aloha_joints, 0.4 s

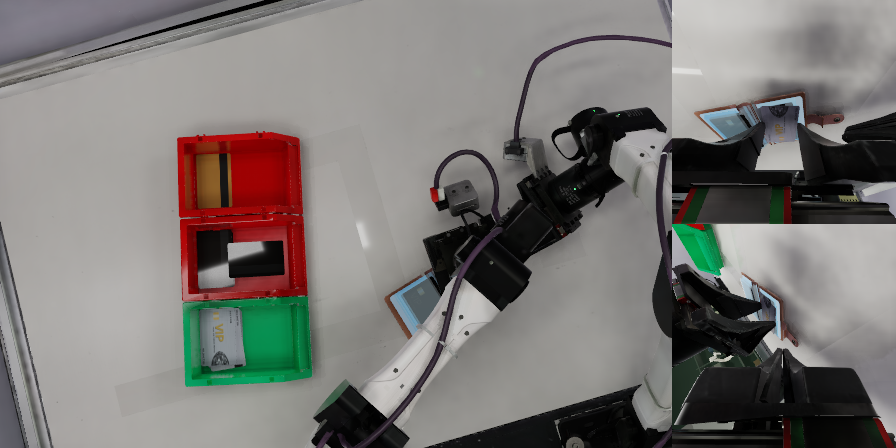R joints -7 129 87 -75 -46 -34, 298 -230 42, -24 75 -62, 16 -60 -79, 0. L joints -57 160 158 -82 -7 -61, 278 -139 21, 16 -2 -99, 7 -100 3, 53. Camera 294 66 1162, 10 -3 -99, -27 -96 0
[-1.001, 2.799, 2.765, -1.436, -0.120, -1.060, 0.62, -0.122, 2.254, 1.517, -1.307, -0.794, -0.594, 0.00]

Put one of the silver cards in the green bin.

[-0.981, 2.550, 2.398, -1.236, -0.070, -1.031, 0.57, -0.122, 2.254, 1.517, -1.307, -0.794, -0.594, 0.00]
